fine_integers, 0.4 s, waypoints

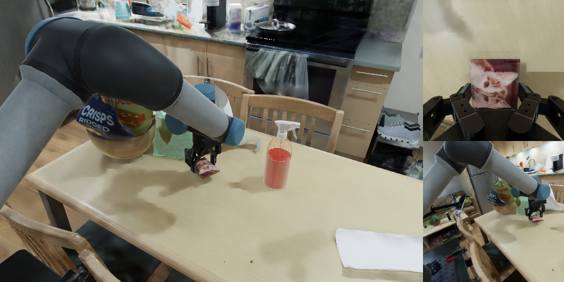R 754 107 47, 0 0 -100, -91 42 0, 72. Camera 2 -348 719, 73 41 -54, 50 -87 1
75361,10650,4708,-16857,26472,-26,7181

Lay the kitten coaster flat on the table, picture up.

63783,2869,2615,-19479,24655,-17,3189
